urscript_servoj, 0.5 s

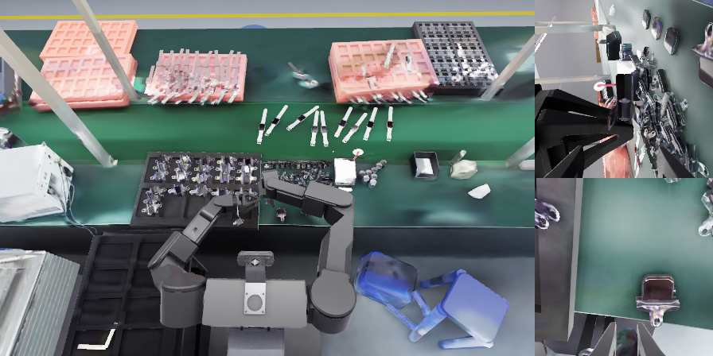R joints -69 13 88 -81 -80 -58 79, 478 -28 124, -1 -1 -100, 18 -98 0, 13. L joints 27 -27 -41 83 -61 -6 48, 444 32 133, 17 -97 -17, -3 17 -98, 45. Camera -86 -47 1352, 47 3 -88, 2 -100 -2
servoj([-1.1993, 0.2243, 1.5361, -1.4068, -1.3912, -1.0185, 1.3796]) # right
rq_move(222) # right
servoj([0.4700, -0.4634, -0.7145, 1.4566, -1.0621, -0.1052, 0.8432]) # left
rq_move(140) # left

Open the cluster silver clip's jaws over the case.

servoj([-1.2070, 0.2272, 1.5346, -1.4092, -1.3933, -1.0196, 1.3822]) # right
rq_move(255) # right
servoj([0.4708, -0.4618, -0.7161, 1.4554, -1.0640, -0.1061, 0.8424]) # left
rq_move(137) # left
